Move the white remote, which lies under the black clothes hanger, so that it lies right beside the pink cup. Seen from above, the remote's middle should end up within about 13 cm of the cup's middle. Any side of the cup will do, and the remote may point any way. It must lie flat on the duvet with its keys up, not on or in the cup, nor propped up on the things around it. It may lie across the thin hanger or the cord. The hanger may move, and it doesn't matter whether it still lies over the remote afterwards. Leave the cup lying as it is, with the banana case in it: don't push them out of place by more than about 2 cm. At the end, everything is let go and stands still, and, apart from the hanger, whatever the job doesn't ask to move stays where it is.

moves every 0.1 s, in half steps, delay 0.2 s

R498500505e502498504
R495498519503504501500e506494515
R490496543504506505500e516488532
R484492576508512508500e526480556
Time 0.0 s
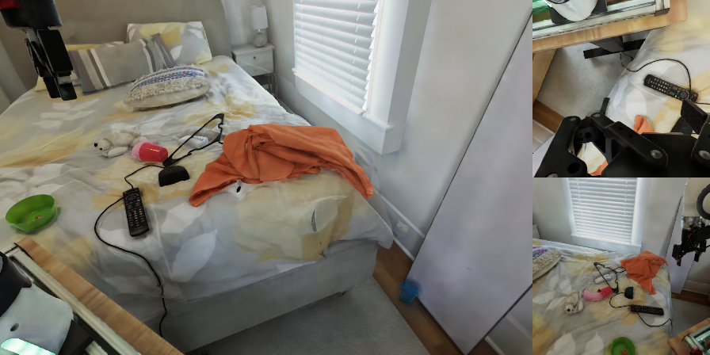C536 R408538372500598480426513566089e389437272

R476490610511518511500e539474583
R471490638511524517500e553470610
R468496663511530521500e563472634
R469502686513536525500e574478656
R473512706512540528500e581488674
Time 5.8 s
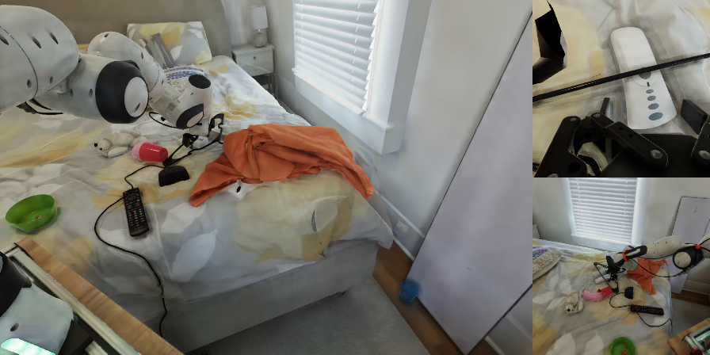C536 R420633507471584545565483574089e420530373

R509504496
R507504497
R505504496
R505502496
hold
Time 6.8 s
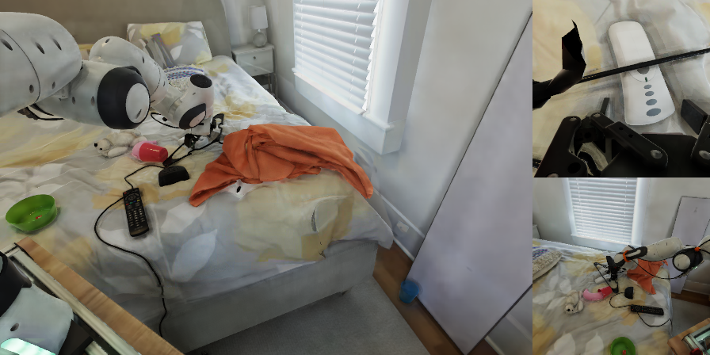C536 R421634507471585544564483575089e420533372

R496498500
R496498500
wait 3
R500498500500500500460
R502498499500500500460
R502500499500500500460
R502500499500500500460
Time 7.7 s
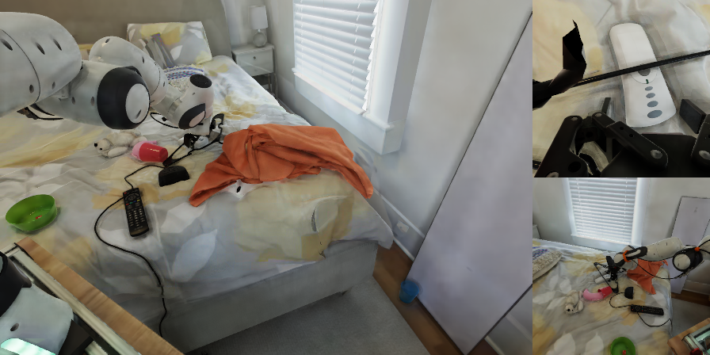C536 R421633507471585544564483575082e420533372

R502500499500500500460
R500500500500500500460
R500500500500500500460
R500500500500500500460
hold
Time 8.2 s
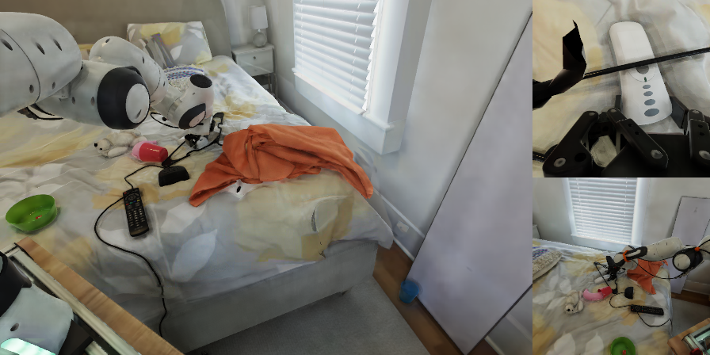C536 R421633507471585544564484575063e420532373

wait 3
R498482496
R498466494
R487456475
R479448459
R465458437
R462470425
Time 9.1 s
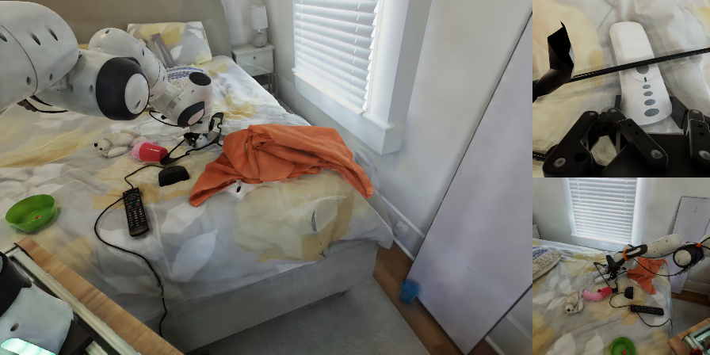C536 R420630506471585544565483575063e421525373

R468480424
R477486429
R485490439
R490490450
R495488461
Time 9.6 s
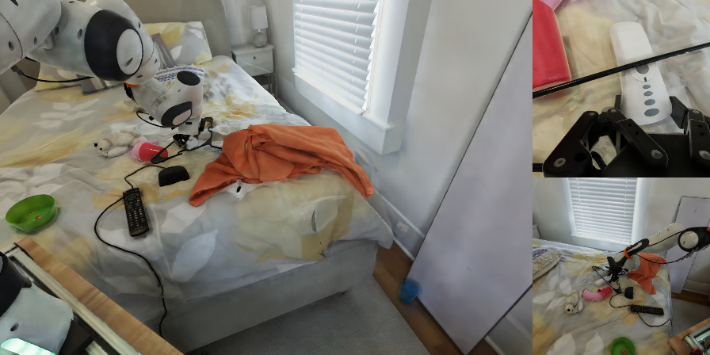C536 R413628497470585543564484575063e424510374

R498488470
R502492478
R504496483
R504500488
R504502490
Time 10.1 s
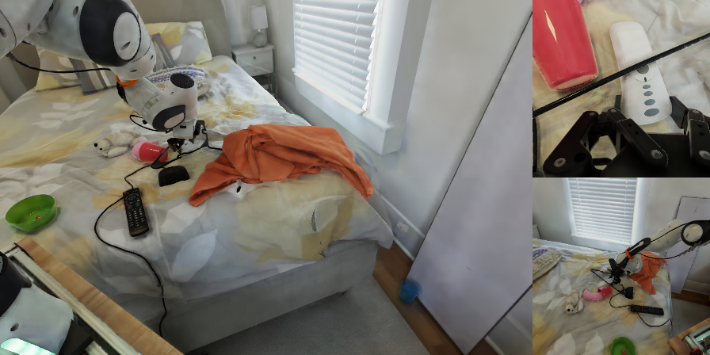C536 R410629490470586542563485576063e425504373

R506500493
R506500493
R507500495
R507500495
R510498498
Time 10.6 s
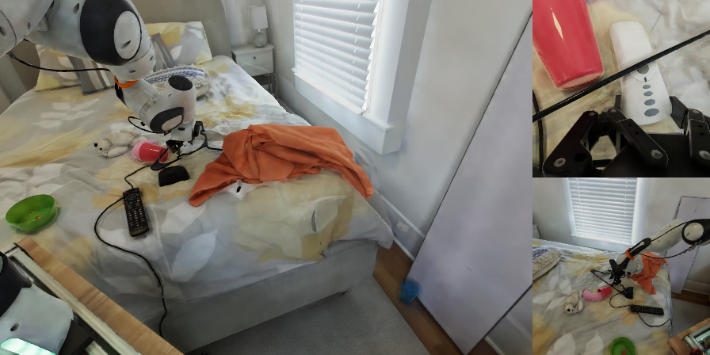C536 R410629489470585543563485576063e426503373

R511498500
R511496500
R509496501
R507496501
R503496503
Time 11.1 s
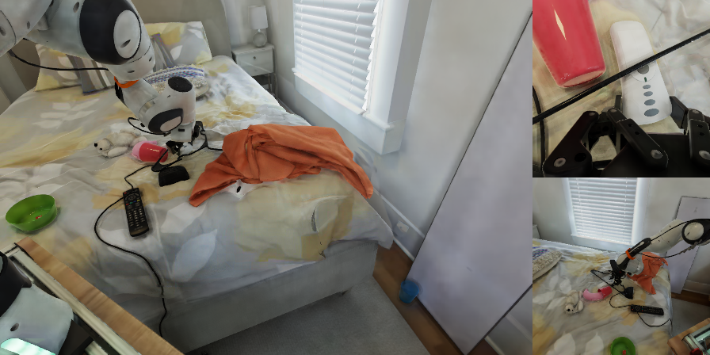C536 R410629488470585543564484575063e426503373

R501496502
hold
hold
hold
hold
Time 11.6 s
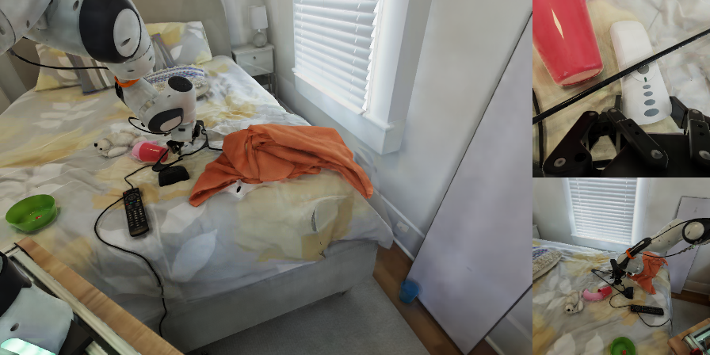C536 R411629488471585544564483575063e426503373

hold
R498502501500500500519
R498502501500500500519
R499502503500500500519
R498502501500500500514
hold
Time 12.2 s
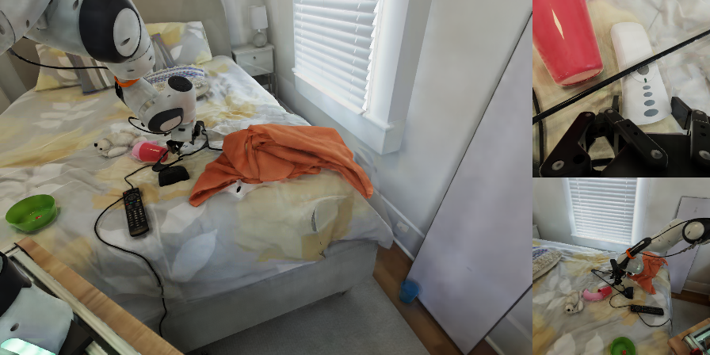C536 R411629488471585544564483575072e426502373

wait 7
R508482492
R513462484
R520430474
R523402467
R521390463
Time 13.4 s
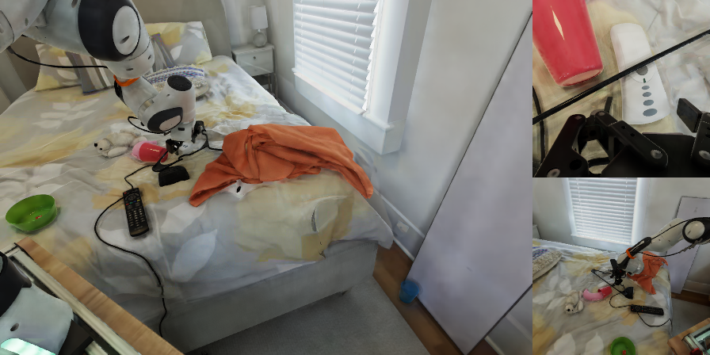C536 R411627488471585544565483574082e426500372

R517390458
R508422462
R501454465
R495480472496496502500
R493494479496496502500
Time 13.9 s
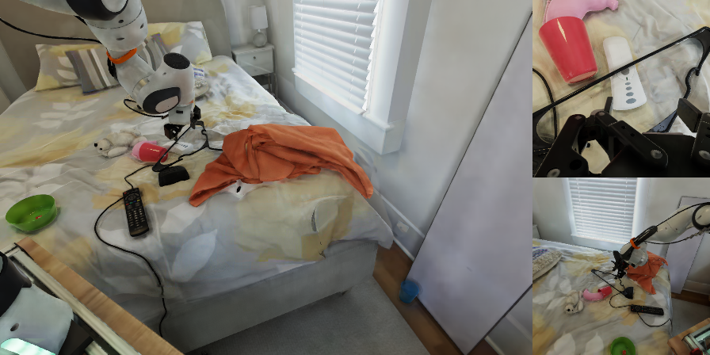C536 R415611485472584546565482573082e429487368

R496496486
R499494492
R500490496
R500490496
R498494496
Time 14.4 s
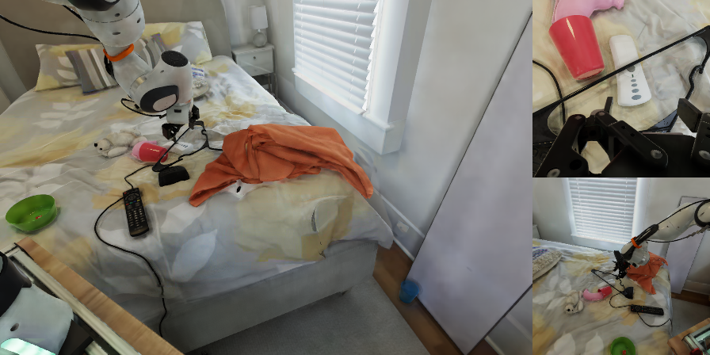C536 R415611483472585545565482574082e429484367

R497498499
hold
hold
hold
hold
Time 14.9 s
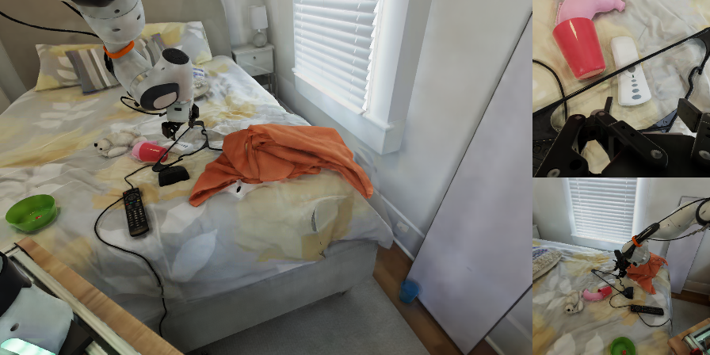C536 R415609482471585544564483575082e429483367

hold
hold
hold
hold
hold
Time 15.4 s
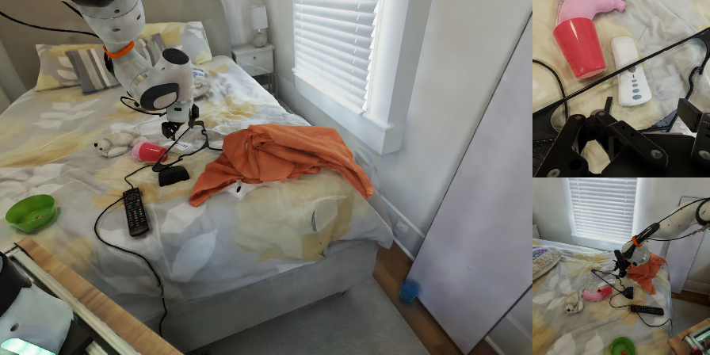C536 R415609482471585544564483575082e429483367

hold
hold
hold
hold
hold
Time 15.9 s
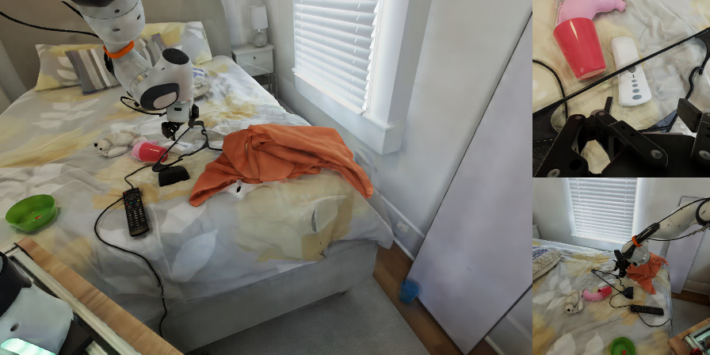C536 R415609482471585544564483575082e429483367

hold
